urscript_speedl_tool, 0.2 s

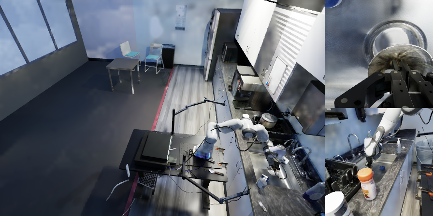R 1209 1582 996, 21 98 -3, 15 0 99, 10. Camera 1500, 0 61 79, 100 0 0

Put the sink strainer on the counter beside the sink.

speedl(in_tool([0.048, -0.038, -0.202, 0.00, 0.00, 0.00]), a=5)
rq_move(254)
